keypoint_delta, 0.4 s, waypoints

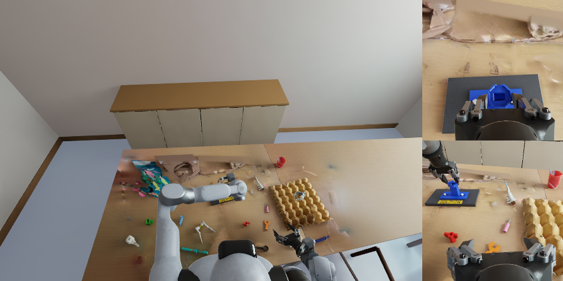R 357 1153 366, -26 57 78, 95 0 32, 90. L 79 1209 634, -12 87 48, 97 0 24, 43. Camera 1290, -2 75 66, 100 2 0

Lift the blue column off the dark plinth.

L500499504459500489542500510
